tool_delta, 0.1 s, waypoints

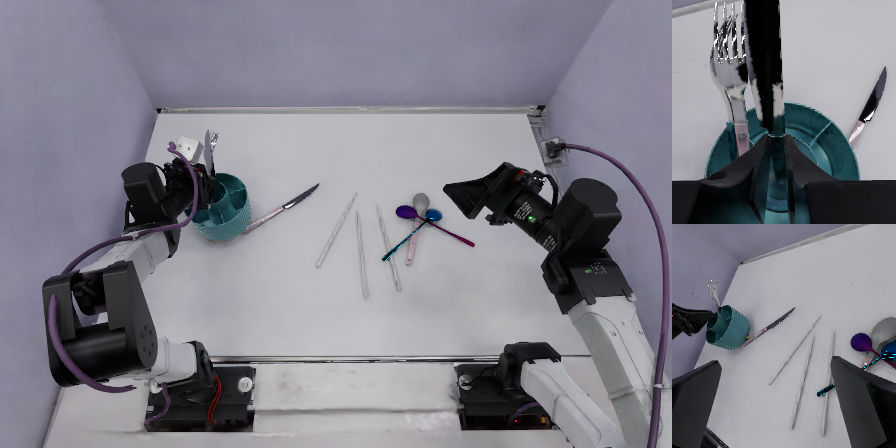R 232 569 397, -53 16 83, 73 60 34, 90. L -275 711 517, 33 31 89, 94 -2 -34, 12. Camera 857, 0 87 50, 100 0 0

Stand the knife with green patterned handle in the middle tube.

R500500500500500500500 L495498499500501501488
